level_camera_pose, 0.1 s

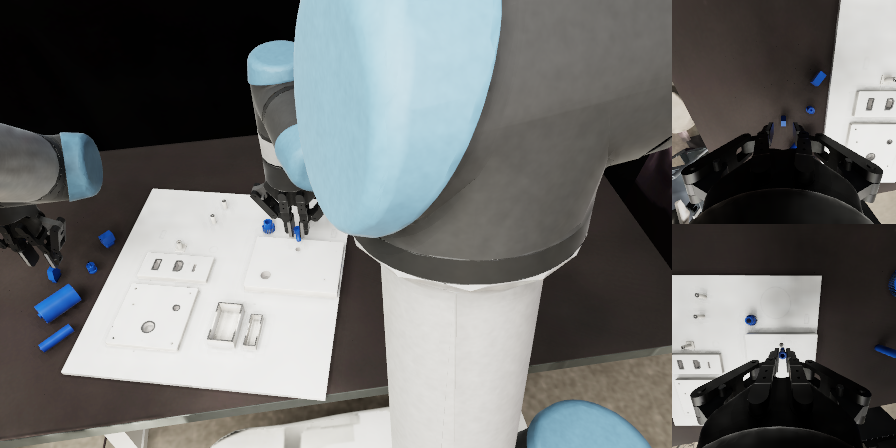R -77 627 575, 0 100 0, 99 0 -11, 11. L -483 647 537, 0 100 -1, 99 0 -11, 32. Camera 708, -2 74 68, 100 2 0
R481657394500600500599500489011 L379662384500600499599500489032

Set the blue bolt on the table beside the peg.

R492648394500600500600500492000 L379662384500600499599500489031
